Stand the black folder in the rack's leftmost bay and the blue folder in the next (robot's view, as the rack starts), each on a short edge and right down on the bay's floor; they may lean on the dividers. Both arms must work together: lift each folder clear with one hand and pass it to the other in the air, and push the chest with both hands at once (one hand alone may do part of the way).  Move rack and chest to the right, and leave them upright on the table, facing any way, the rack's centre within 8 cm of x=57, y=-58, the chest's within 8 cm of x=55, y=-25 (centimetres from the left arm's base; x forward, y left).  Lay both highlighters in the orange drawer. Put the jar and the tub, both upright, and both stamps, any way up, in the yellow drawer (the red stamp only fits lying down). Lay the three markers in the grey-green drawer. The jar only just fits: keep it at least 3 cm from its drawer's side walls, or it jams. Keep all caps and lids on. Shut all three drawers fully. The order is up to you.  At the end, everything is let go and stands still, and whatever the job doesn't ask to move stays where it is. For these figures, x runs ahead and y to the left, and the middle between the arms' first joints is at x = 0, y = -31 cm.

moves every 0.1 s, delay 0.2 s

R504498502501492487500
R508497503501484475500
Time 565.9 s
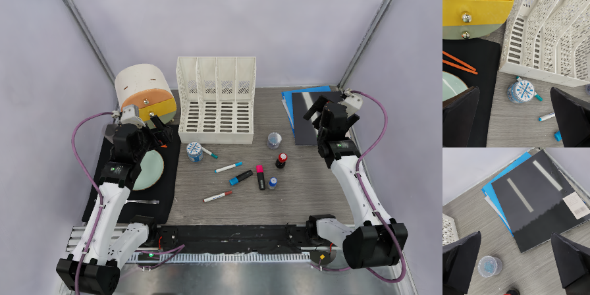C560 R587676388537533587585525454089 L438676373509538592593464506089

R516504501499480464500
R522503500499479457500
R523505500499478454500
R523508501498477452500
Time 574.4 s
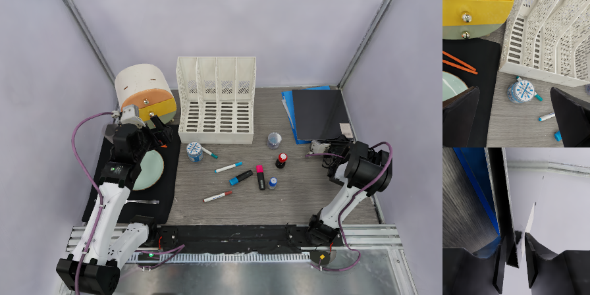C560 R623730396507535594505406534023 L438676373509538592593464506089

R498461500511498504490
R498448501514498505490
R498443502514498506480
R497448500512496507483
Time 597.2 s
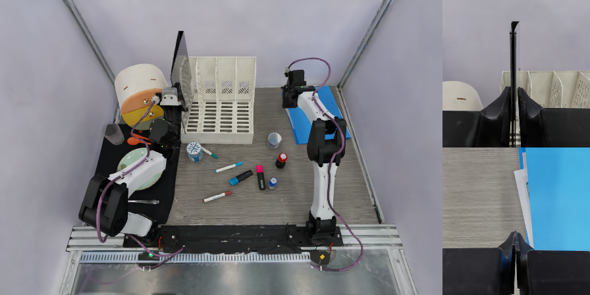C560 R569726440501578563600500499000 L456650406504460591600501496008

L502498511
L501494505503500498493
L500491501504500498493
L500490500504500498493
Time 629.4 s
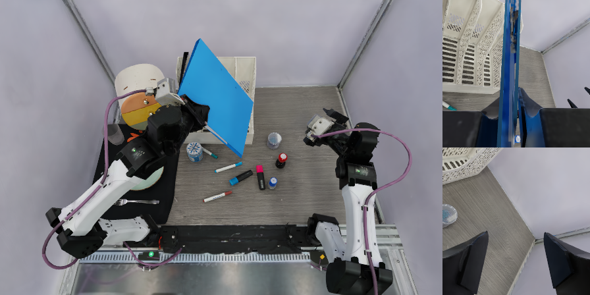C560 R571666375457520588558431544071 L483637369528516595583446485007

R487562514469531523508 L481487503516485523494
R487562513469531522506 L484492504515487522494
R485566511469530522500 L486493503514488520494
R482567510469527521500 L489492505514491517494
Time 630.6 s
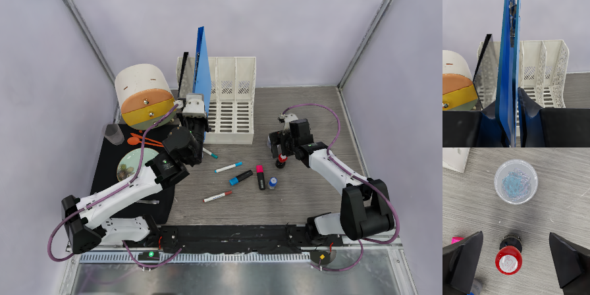C560 R555720380481573566596501526084 L478640375506487599600502494007

R499496506 L500507511514502499494
R499497505 L501507511514503498494
R500500502 L502508511514503497494
R501502500 L502509510514504496494
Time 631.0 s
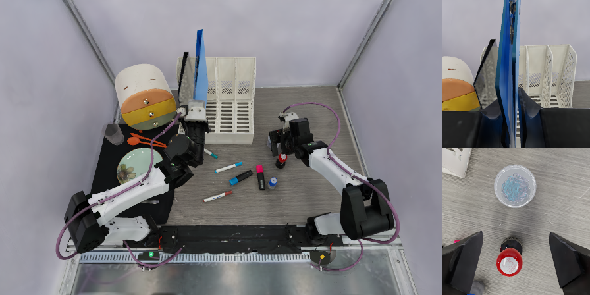C560 R555718381482572567597502525084 L477646379504478598600504497007

R501502499 L502510509514505495494
L501515510513504495494
L499518511511503495494
L502521510507503497494
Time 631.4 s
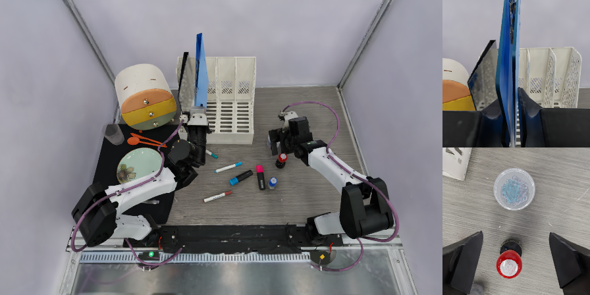C560 R555718382482572567597501524084 L477653384503470595600503498007

L504522508504503500494
L505511503503504500494
L504502500504504500494
L504502499502504501494
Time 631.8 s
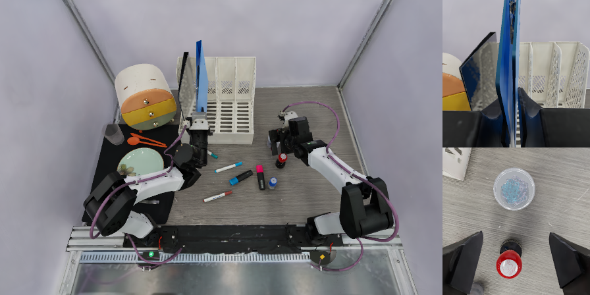C560 R555718382482572567597501524084 L476662388501467595600502499007

L504502499502504501494
L504502499501504501494
L504502499501504501494
L504502499501503501494
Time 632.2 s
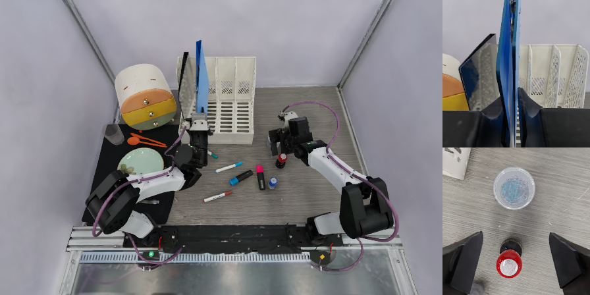C560 R555719382483572567597501524084 L476662388501466594600501499007

L502501499
hold
hold
hold
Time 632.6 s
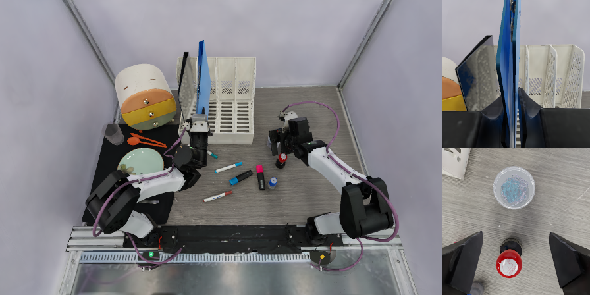C560 R555719382483572567597501524084 L477662387504465593600502496007

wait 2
L500497501499500501494
L500494501
L500491501
L500489501
L499487502
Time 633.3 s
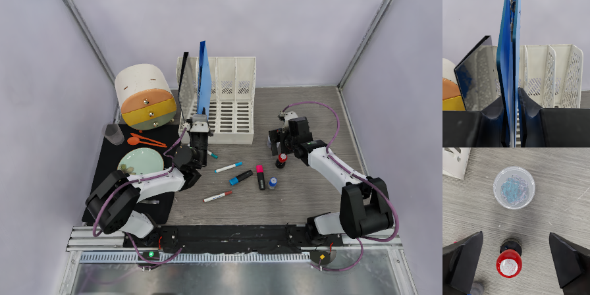C560 R555719382483572567597501524084 L478662387505465593600502495007

L498484504
L498481505
L498478505
L500477505501501498494
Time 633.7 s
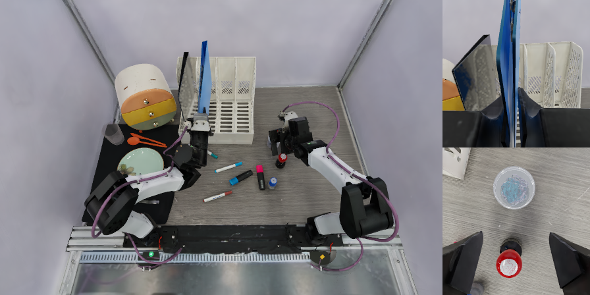C560 R555719382483572567597501524084 L478662388506466594600504495007

L502476505502501497494
L501474505504501495494
L499472506505501494494
L498476507504500495494
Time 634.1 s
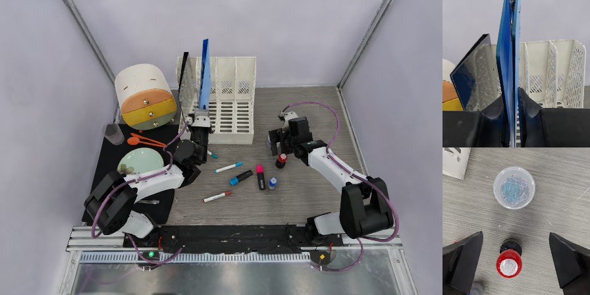C560 R555719382483572567597501524084 L478661390507469595600506495007

L497482508503499496494
L499487506502500497494
L502490505502500498494
L503490504
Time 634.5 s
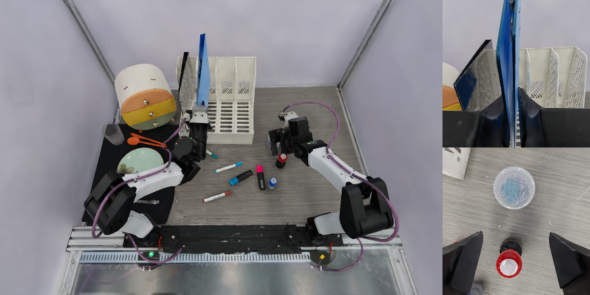C560 R555719382483572567597501524084 L477658392505467594600504496007

L503489503502500498494
L503487502503500497494
L502485501503500497494
L502485501503500497494
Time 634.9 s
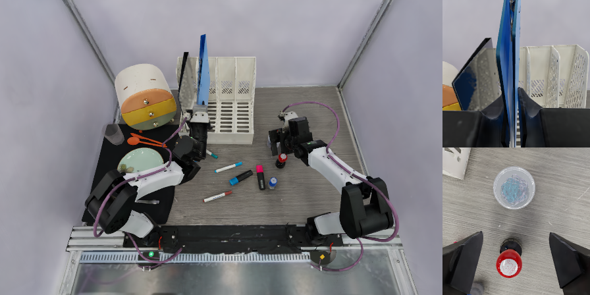C560 R555719382483572567597501524084 L477660393505468594600504496007

L501486500503500497494
L501491500
L500496500
hold
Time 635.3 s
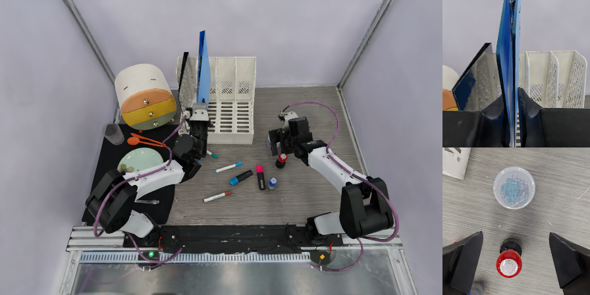C560 R555719382483572567597501524084 L478657393505466594600503496007

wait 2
L499504502501500498494
L497510505502500497494
L497517506501501497494
L496523506499501497494
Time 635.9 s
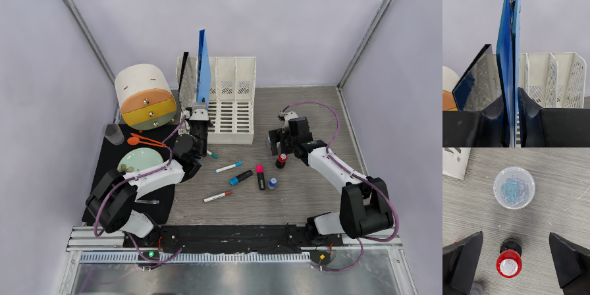C560 R555719382483572567597501524084 L478656393504465594600502496007

L499527507496501500494
L504529508494502502494
L506533511491502504494
L505535512489503504494
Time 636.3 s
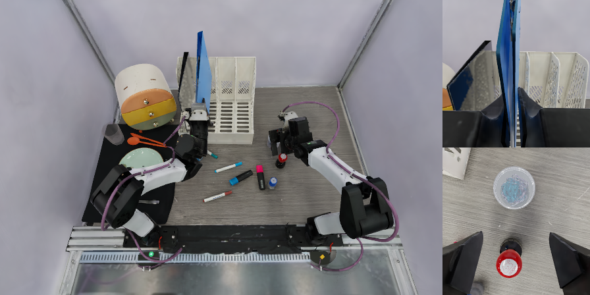C560 R555719382483572567597501524084 L477660396503465594600499496007

L503533515486502504494
L502530517485502503494
L502526519484502503494
L502524520484502502494
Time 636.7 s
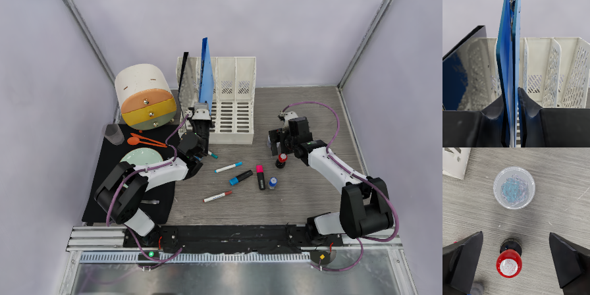C560 R555719382483572567597501524084 L479667399505473596600500494007

L501525520484501502494
L499526520484500501494
L498528519485499502494
L496527517486498502494
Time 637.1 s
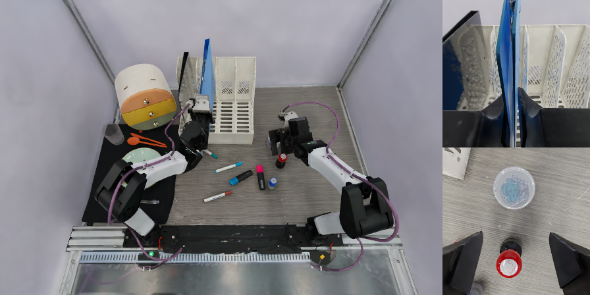C560 R555719382483572567597501524084 L479671405507484598600500493007

L495525515489498501494
L494522513491498501494
L495521509493498501494
L496520506494498501494
